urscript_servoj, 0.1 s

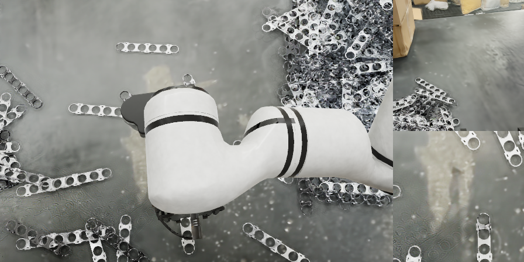R joints 78 123 -115 -78 -127 -107 267, 239 38 47, 0 0 -100, -6 -100 0, 35. L joints -22 -102 60 92 132 73 -155, 521 320 158, 78 -21 -59, -27 -96 0, 62. Camera 131 54 675, 35 -8 -93, -22 -98 0
servoj([1.3643, 2.1383, -2.0142, -1.3628, -2.2172, -1.8656, 4.6630]) # right
rq_move(111) # right
servoj([-0.3796, -1.7849, 1.0424, 1.6075, 2.3072, 1.2786, -2.7051]) # left
rq_move(0) # left

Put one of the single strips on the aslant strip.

servoj([1.3838, 2.1279, -2.0737, -1.3369, -2.1840, -1.8022, 4.6875]) # right
rq_move(116) # right
